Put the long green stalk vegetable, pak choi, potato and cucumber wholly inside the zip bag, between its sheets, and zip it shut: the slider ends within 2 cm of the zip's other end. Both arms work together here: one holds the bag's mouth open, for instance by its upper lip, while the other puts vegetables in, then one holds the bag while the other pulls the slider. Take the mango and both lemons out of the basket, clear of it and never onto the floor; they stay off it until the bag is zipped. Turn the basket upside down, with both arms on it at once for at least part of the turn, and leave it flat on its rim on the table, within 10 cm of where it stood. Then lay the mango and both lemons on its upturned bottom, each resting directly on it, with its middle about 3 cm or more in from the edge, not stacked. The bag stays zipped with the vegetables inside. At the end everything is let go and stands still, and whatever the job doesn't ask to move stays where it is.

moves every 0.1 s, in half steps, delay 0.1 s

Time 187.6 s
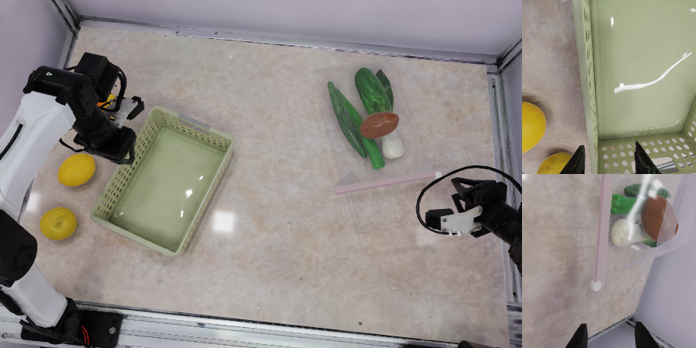C571 R602699312475568568476427564036 L429701328510599492591487462038

L488512521506504501500
L492506521508504499500
L496502518508502499500
L500500516508502499500
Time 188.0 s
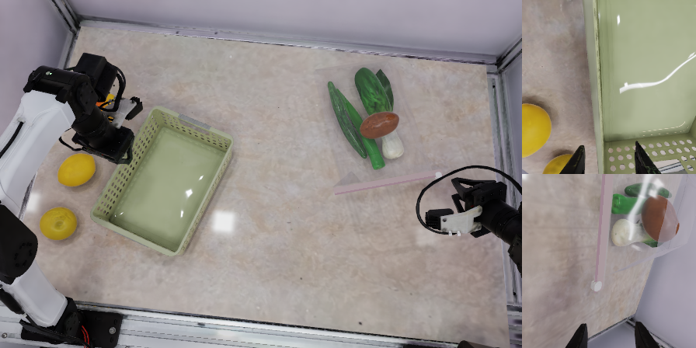C571 R602699312475569568476427564036 L427702329509599491591488460038

L501500514506500499500
L501500514506500499500
L501500514506500497500
L501500514506500497500
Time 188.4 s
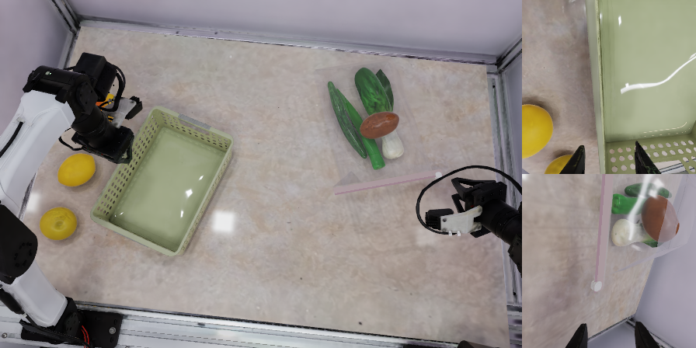C571 R602699312475569568476427564036 L427703330509599492591489460038

L501500510
L501500506
hold
hold
